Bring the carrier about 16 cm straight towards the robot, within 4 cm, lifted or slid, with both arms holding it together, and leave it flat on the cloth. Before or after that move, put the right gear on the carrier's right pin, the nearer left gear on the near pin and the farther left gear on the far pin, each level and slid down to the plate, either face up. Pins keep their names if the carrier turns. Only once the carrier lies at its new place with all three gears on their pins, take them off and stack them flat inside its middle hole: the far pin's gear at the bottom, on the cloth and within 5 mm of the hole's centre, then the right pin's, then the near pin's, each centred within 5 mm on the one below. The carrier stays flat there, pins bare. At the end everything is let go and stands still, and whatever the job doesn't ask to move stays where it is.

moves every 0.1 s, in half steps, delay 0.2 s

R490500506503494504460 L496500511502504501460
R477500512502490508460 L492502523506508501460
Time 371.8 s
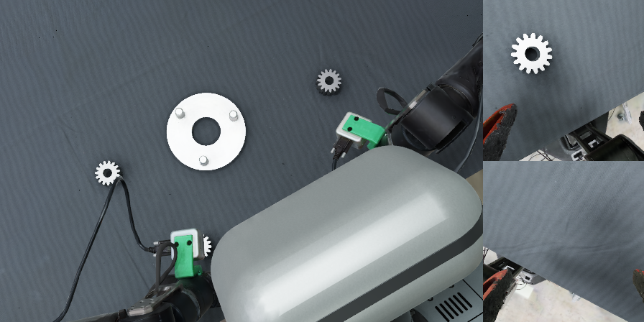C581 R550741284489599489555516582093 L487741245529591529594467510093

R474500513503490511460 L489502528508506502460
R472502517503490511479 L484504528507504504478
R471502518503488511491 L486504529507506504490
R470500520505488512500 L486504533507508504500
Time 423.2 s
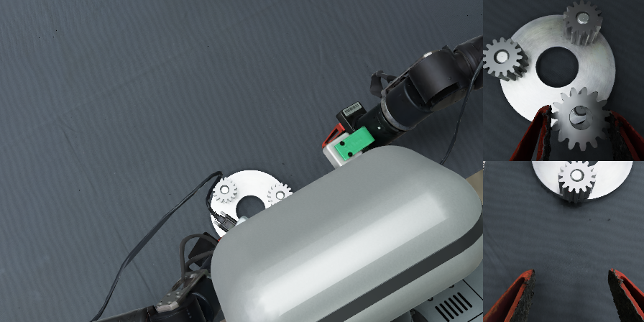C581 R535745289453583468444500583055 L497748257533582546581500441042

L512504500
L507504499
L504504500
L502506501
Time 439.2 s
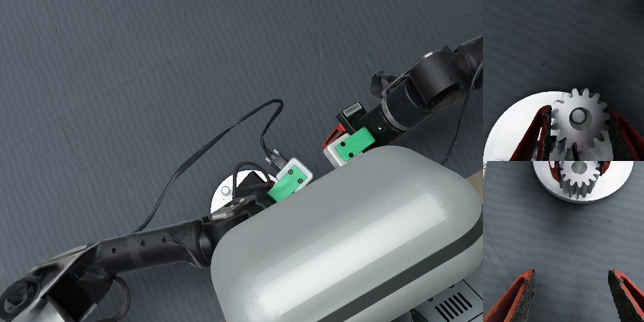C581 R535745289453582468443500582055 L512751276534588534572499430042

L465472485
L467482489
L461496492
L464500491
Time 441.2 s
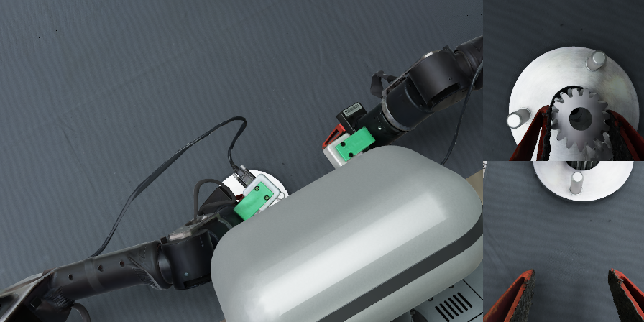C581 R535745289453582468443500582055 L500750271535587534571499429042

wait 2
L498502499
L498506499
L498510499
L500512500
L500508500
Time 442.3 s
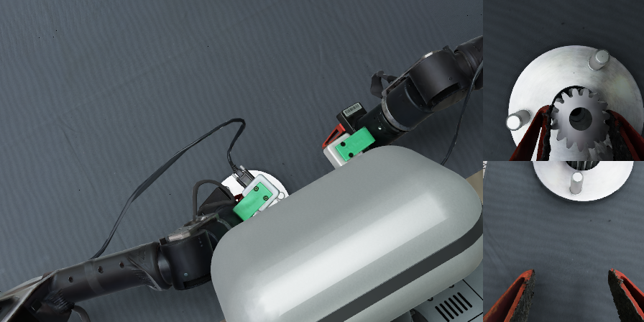C581 R535745289453582468443500582055 L500751271535587535571500429042

L500502500500500500514
L501500498500500500514
L498500499500500500510
hold
hold
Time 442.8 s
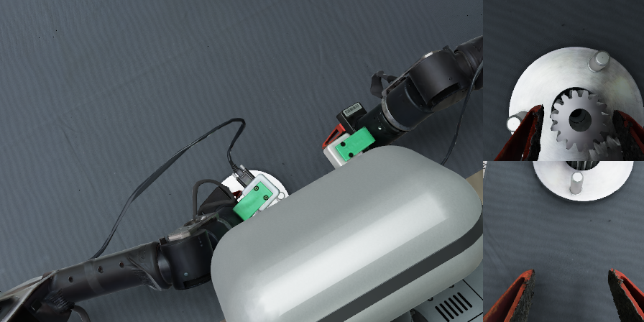C581 R535745289453582468443500582055 L500751271535587535571500429054

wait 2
L498482499
L500462500
L495466476
L490482453
L492498457
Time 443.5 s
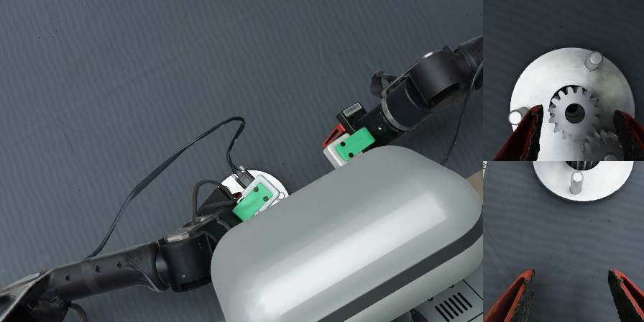C581 R535745289453582468443500582055 L500747270536587535570500429054

L494518462
L494526465
L495530460
L496524466
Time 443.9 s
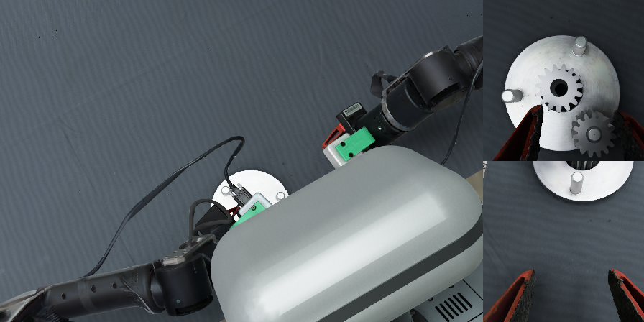C581 R535745289453582468443500582055 L499747263536586536570501429054

L497516477
L500516488
L502518497
L502518497
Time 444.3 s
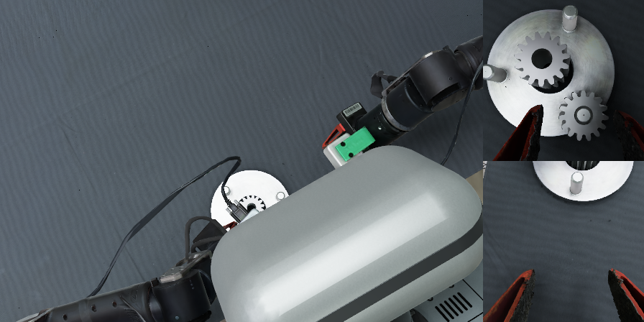C581 R535745289453582468443500582055 L498751258535587535570500429054

L499516497
L501516498
L500516500
L501516498
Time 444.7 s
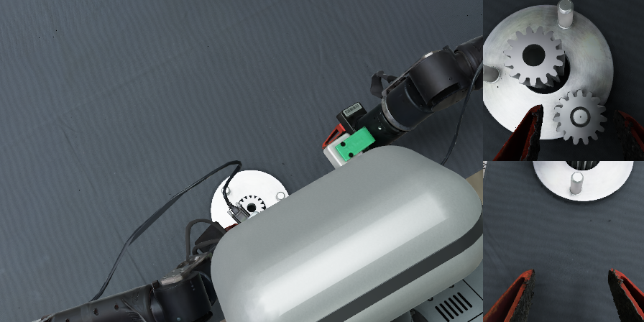C581 R535745289453582468443500582055 L498753258536586535570500429054

L501510498
L499506497
hold
hold
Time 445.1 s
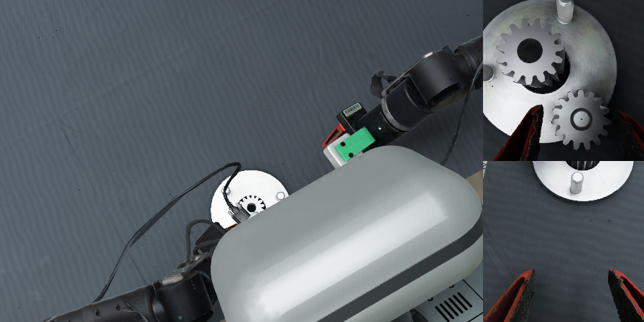C581 R535745289453582468443500582055 L499755258536587535570500429054

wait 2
L500502500500498500473
L500502500500498500473
L500502500500500500485
L500500500500500500486
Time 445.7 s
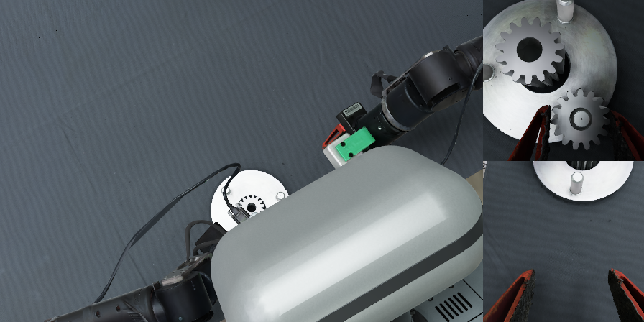C581 R535745289453582468443500582055 L499755258536586535570500429042

L500500500500500500486
L500500500500500500486
L504492505
L510484510
L511476509
L509470509
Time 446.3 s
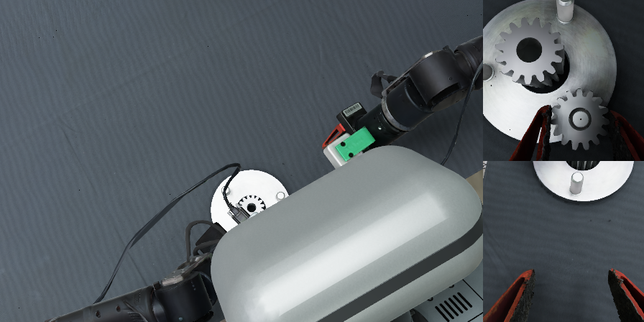C581 R535745289453582468443500582055 L499755258535587535571500429042

L507464508
L506462510
L507460508
L507456508
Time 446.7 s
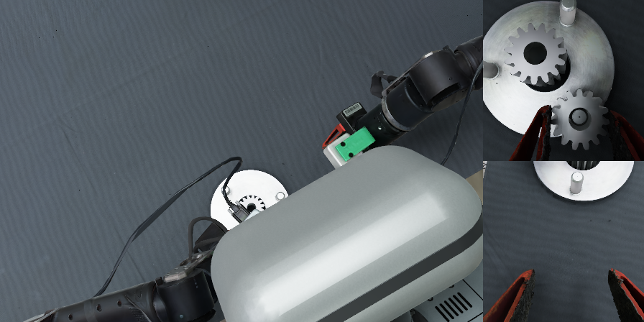C581 R535745289453582468443500582055 L498752258534588534572499430042

L502450508
L496444507
L501454528
L506468547
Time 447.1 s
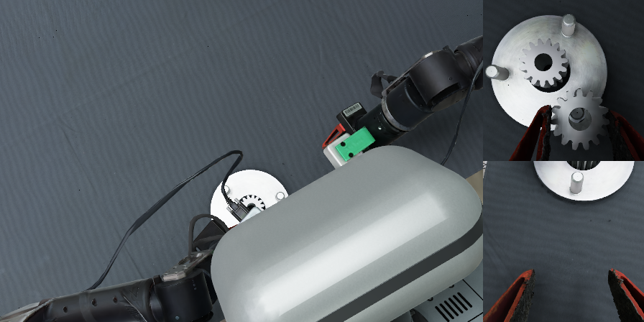C581 R535745289453582468443500582055 L498745258534588534572499430042

L511476550
L512484541
L511490534
L511494529
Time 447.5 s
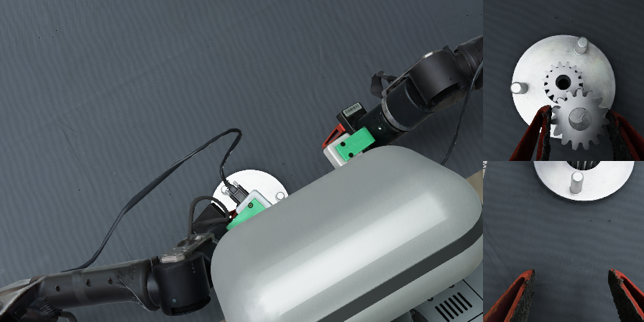C581 R535745289453582468443500582055 L498741264534588534572500430042

L511492525
L512492520
L510492515
L508498511
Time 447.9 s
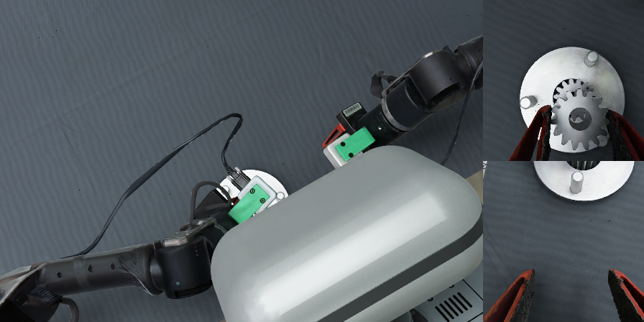C581 R535745289453582468443500582055 L499742269534588535572500431042

L507502508
L508506507
L509502505
L510498503
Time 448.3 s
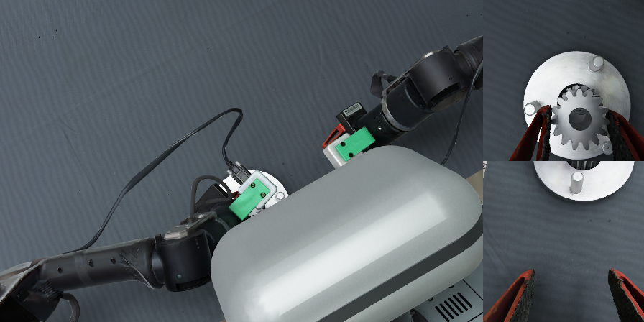C581 R535745289453582468443500582055 L498742271534588535572500430042

L508494502
L508492502
L508494502
L506494501
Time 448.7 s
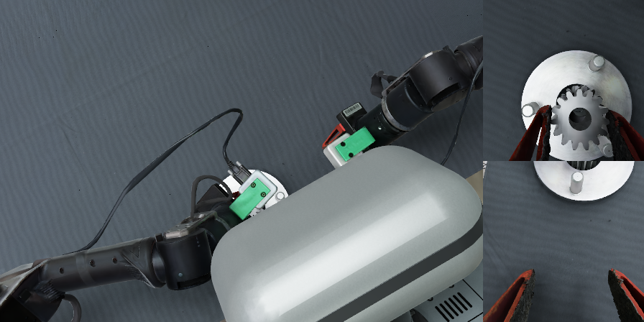C581 R535745289453582468443500582055 L499744271534588534572500430042

L504496500
L503496499
hold
hold
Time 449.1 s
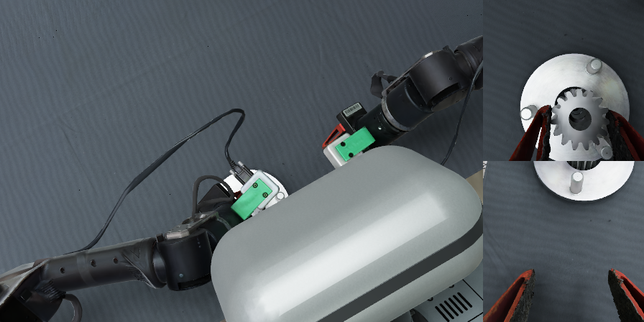C581 R535745289453582468443500582055 L500743271535587535571500430042

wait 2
L500504500
L501508498
L502512497
L501514498
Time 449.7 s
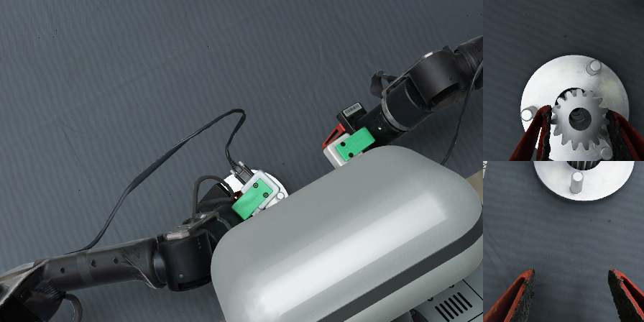C581 R535745289453582468443500582055 L500743271535587536571500430042

L499510497
L501506498
L501504498
L501504498
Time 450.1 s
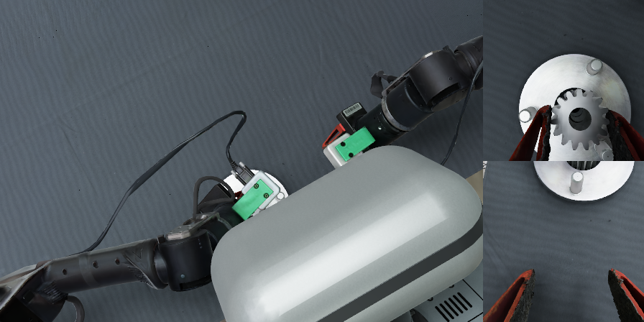C581 R535745289453582468443500582055 L500744271535587535571500430042

L501504498
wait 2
L500502500500500500518
L500500500500500500518
L498500499498500499513
hold
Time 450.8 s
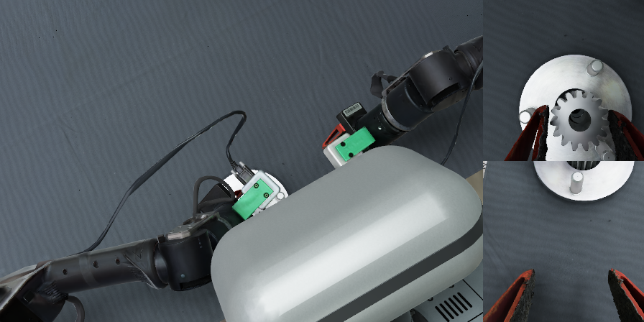C581 R535745289453582468443500582055 L500744271535587536571500430051

L497502498
hold
hold
L496482495
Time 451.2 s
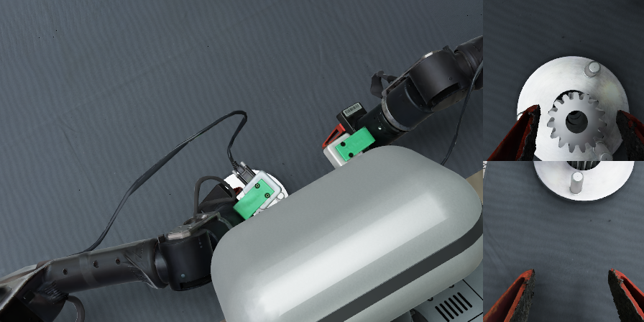C581 R535745289453582468443500582055 L501744271536586535571500429058

L492462493
L480456487
L468462480
L456468468
L451466464
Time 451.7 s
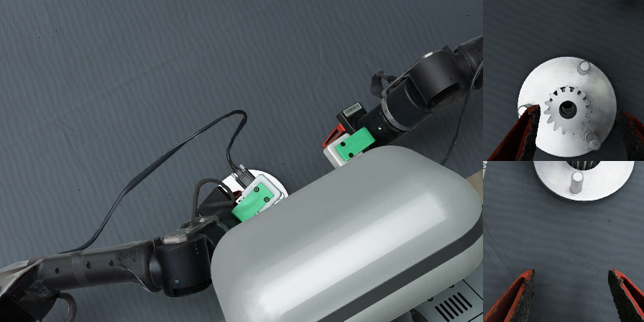C581 R535745289453582468443500582055 L500738269537586534570498429058

L464478478
L481490494
L495498502
hold
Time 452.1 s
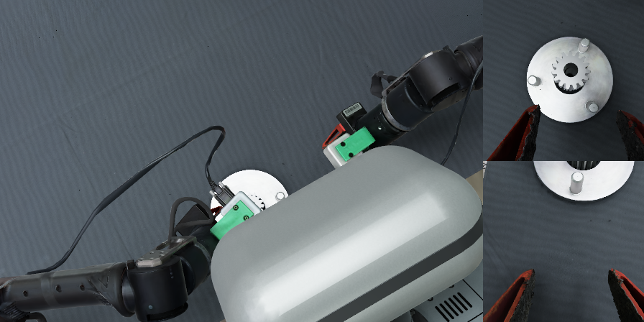C581 R535745289453582468443500582055 L493733263536587535570499429058

hold
hold
hold
hold
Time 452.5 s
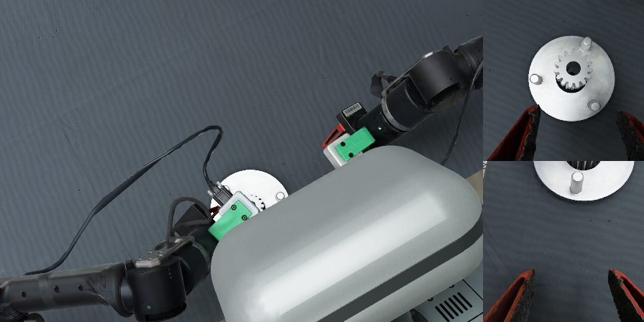C581 R535745289453582468443500582055 L492733263536587535571500429058

hold
hold
hold
hold
